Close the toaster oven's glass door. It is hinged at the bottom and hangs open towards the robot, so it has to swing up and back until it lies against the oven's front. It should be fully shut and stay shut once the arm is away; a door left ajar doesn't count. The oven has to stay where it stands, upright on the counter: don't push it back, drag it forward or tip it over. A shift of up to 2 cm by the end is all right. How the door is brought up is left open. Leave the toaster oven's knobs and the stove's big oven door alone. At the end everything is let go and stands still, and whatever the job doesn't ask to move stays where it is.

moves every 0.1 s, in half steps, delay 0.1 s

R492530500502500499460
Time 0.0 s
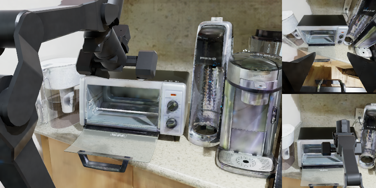C518 R489543411520564574597501474086

R482558503504500499460
R472594504506498498460
R470608503510498497460
R466626504510498497473
R462630505512500497486
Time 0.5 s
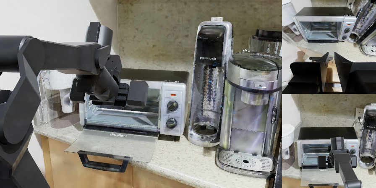C518 R482567412519560578597500476000

R459634503512500499500
R461636503512498499500
R464632504510498497500
R464628504510500497500
R468614503510500499500
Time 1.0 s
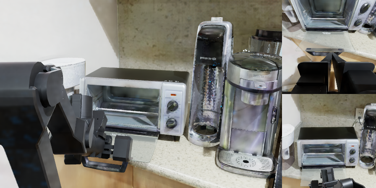C518 R473601413520552583597499477000

R469604501510500499500
R476584503508498498500
R480572504506500498500
R487552504
R487536504504500501500
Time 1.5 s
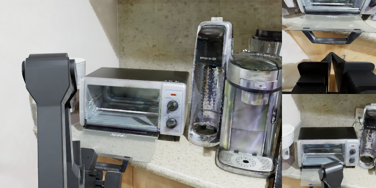C518 R467621413520547586598499478000

R494518502
R497504503
hold
hold
hold
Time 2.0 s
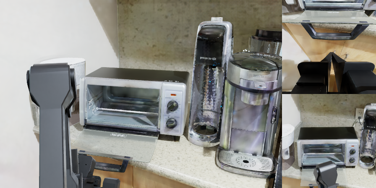C518 R466624413519546587598500478000

hold
R509506518
R520514534502500499500
R522526546
R518536549
R515532552504502499500
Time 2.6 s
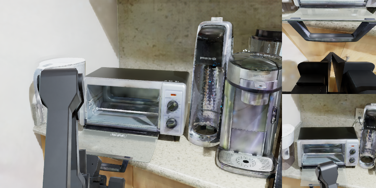C518 R470629421520545587597500478000

R513526552506502498500
R506506544508500498500
R507490531508498498500
R504474513508498498500
R501464502506500498500
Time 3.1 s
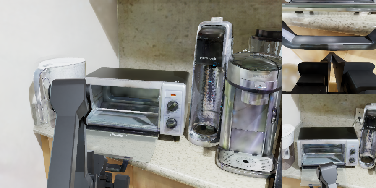C518 R472630430520540589597500478000

R498458492506500498500
R497458488506500498500
R496452485508500498500
R496444485510500497500
R498438486512500497500
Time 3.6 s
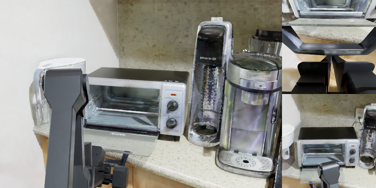C518 R471619427521535591597500477000

R497432490514500498500
R496426495514500498500
R498420499513500496500
R503416510513500496500
R503416518515500496500
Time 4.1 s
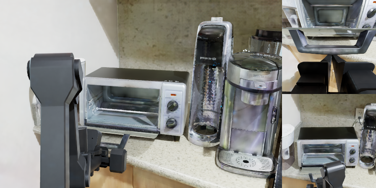C518 R471600427522524595597500477000

R505420532517500495500
R510424543518500497500
R511432551516500497500
R511440553513500496500
R511450553512500497500
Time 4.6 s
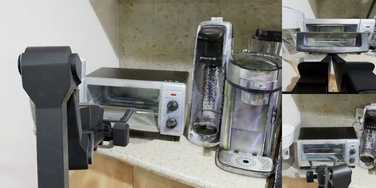C518 R474583438523510597597500477000

R512456551510498497500
R511466551508498498500
R510472549508500498500
R509480547
R511486545
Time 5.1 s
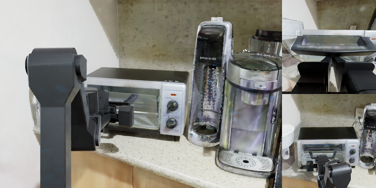C518 R476575450523503597597500477000

R510492543
R509494539
R509498537
R508500535
R507500531
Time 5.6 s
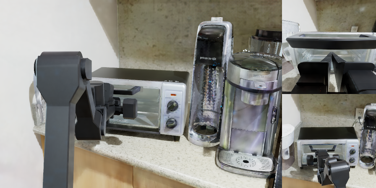C518 R479574460523503597597500477000

R506502527
R505498524
R504500522
R502500514
R502502506
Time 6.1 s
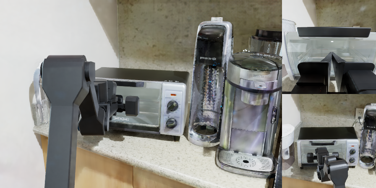C518 R480574466523503597597500477000

hold
hold
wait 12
R496498478
R490500457
R486500435494500502540
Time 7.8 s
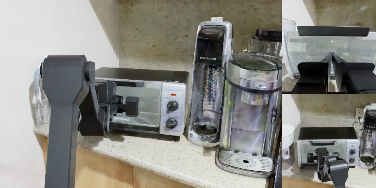C518 R479575462522504597597500478000

R482498424492500502540
R480490416488500503540
R481486414485500504540
R484480421485500504538
R483480428484500503526
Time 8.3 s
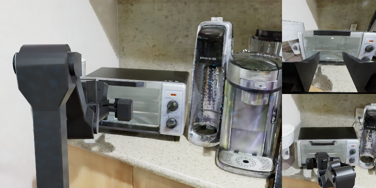C518 R474571442522514597598500478081

R487482441486502502505
R491486453488502503500
R495492474492500502500
R501496489
hold
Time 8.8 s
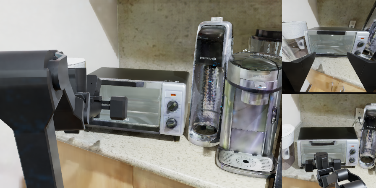C518 R472568433522522595597499477086

hold
hold
hold
hold
hold
